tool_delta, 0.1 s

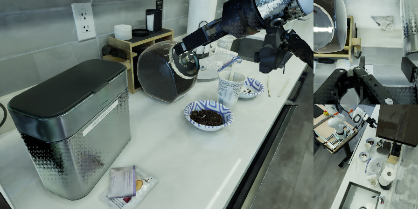R 69 137 456, -64 57 52, -63 1 -78, 60. Camera 401, 0 54 84, 100 -1 0

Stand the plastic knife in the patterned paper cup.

R509465504508511508501
